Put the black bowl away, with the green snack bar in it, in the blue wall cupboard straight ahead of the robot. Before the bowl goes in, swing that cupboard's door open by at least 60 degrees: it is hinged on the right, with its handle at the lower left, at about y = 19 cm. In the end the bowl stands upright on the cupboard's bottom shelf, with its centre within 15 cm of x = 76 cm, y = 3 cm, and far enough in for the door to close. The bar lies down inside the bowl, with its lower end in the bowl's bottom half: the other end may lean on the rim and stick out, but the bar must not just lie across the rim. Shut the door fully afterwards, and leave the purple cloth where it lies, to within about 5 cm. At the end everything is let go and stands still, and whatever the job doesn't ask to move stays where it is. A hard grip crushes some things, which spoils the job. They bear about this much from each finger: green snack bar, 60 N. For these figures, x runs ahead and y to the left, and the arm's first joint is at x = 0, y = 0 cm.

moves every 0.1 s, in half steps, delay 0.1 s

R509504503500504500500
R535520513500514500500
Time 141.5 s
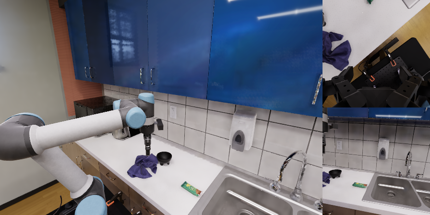C515 R481613436499600502513502401085

R575542528500528500500
R620574542498546501500
R659608554498564501500
R688644559498578501500
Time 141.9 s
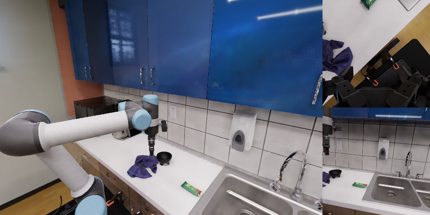C515 R494620440499600502496502400085

R652622547498564501500
R658648545498572501500
R658670541498576501500
R664696539497584502500
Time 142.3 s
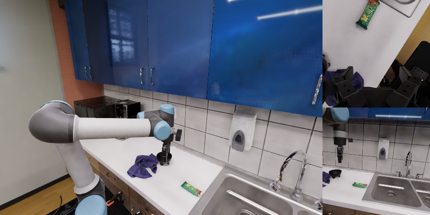C515 R515637447500600502466501406085

R626662528498566501500
R617670522498566501500
R598664515498562501500
R586656511498558501500
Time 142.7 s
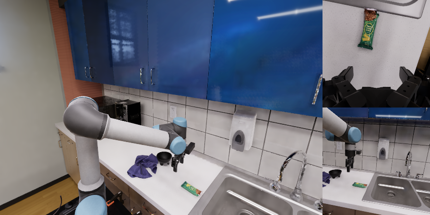C515 R530657451501600501441501419085

R565630505498546501500
R542592502498532501500
R521558499498518501500
R508534497498510501500
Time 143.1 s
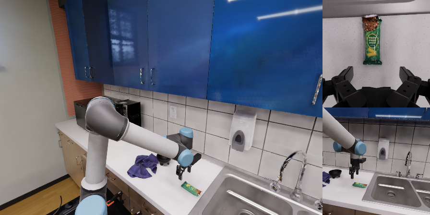C515 R537668451501600501429501429085

R502520496
R498514497
R498510497
R496508498
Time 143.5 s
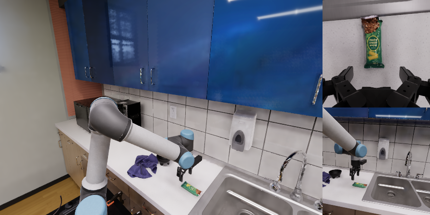C515 R537670451501600500428501430085

R496506498
R498502497
hold
hold
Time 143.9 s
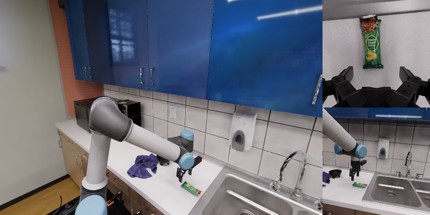C515 R537671451500600500428500431085

hold
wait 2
R506506498500498500479
R514516496500496500479
R521524491500494500479
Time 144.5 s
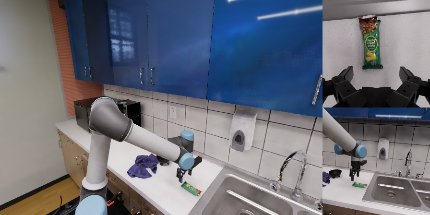C515 R537671451500600500428500430085

R525532491
R527532490500494500491
R525532491
R523528492500496500500
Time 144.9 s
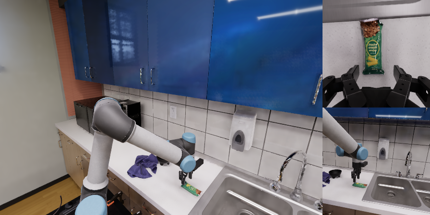C515 R540675449500600500430500428064

R519528492
R517526494
R514524496
R512524497
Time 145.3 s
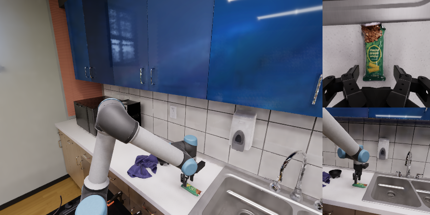C515 R542678448500600500431500428064

R509522496500498500500
R508522497
R507520496
R505520497
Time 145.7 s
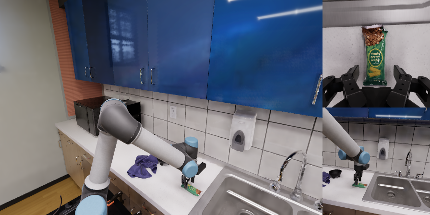C515 R543680448500600500431500427064

R505518497
R503516498
R503514498
R503514498
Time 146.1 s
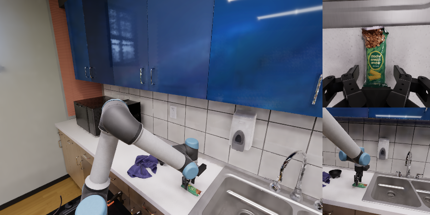C515 R544682448500600500432500427064

R503514498
R503512498
R503512498
R502512499
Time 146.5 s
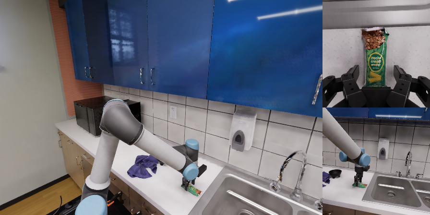C515 R544683447500600500432500427064

R502512499
R502512499
R502512499
R502512499
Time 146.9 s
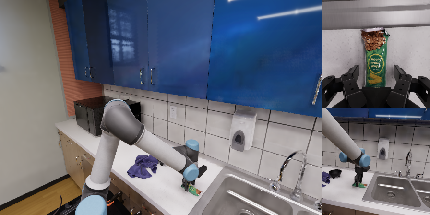C515 R544684447500600500432500427064

R503512498
R503510498
R502508499
R502506499
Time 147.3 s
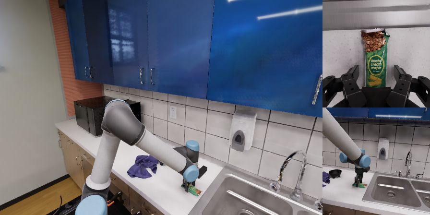C515 R545685447500600500432500427064

R500506500
R500504500
hold
hold
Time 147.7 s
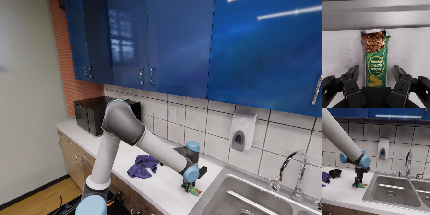C515 R545685447500600500432500427064

hold
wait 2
R500500500500498500460
R500500500500498500460
R500500500500498500460
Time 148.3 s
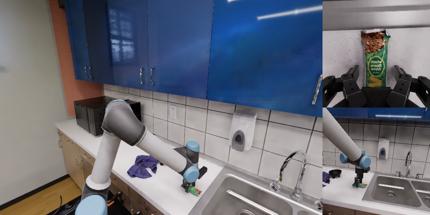C515 R545685447500600500432500427058

hold
R500500500500500500460
R500500500500500500463
R500500500500500500464
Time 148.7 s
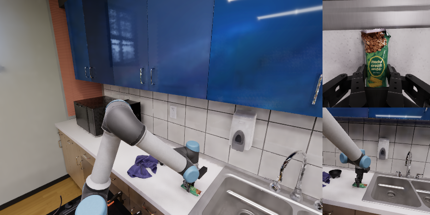C515 R545685447500600500432500427036

R500500500500500500464
R500500500500500500464
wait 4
R500488500
R500476500
R500464500
R501458502
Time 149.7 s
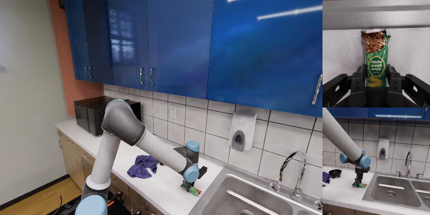C515 R544685447499600500432499427036

R503464501
R504472502
R504480502
R506486501
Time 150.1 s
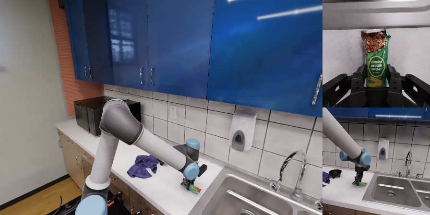C515 R544681447499600499432499427036

R506488501
R506490501
R506490501
R504492502
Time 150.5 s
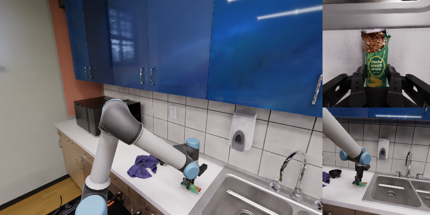C515 R544680447500600500432500427036

R503496501
hold
hold
hold
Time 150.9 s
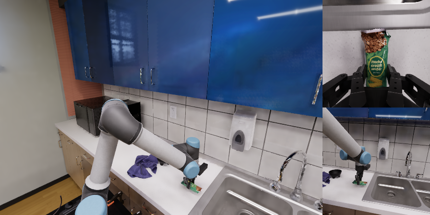C515 R545680447500600500432500427036

hold
R495500510499496498490
R488490541496482491490
R474474588492460481490
R455454644488436467490
R429432696485414455490
R397410738484398446490
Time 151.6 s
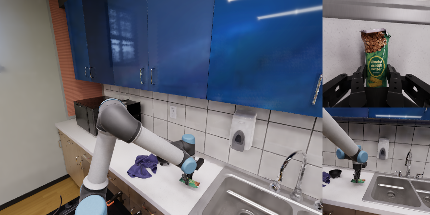C515 R540675462512599497451503413036

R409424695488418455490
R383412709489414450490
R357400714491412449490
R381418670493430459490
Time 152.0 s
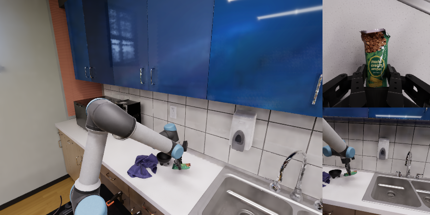C515 R529666484531595499483505402033

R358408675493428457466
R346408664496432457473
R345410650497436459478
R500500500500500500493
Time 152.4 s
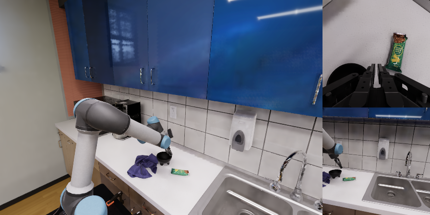C515 R511655506548587509516502401001

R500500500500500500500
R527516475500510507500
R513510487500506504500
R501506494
